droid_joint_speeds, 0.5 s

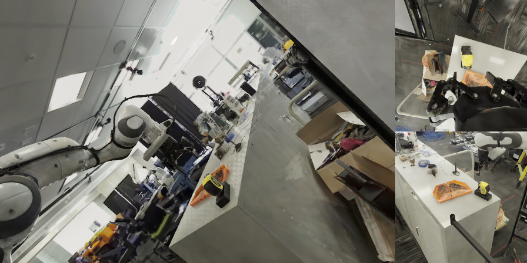R joints 12 11 10 -93 -3 105 -18, 578 229 186, 1 0 -100, -64 77 -1, 87. Camera 228 -517 317, 55 83 -7, 52 -41 -75

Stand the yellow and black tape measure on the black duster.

[0.00, 0.00, 0.00, 0.00, 0.00, 0.00, 0.00, 0.00]
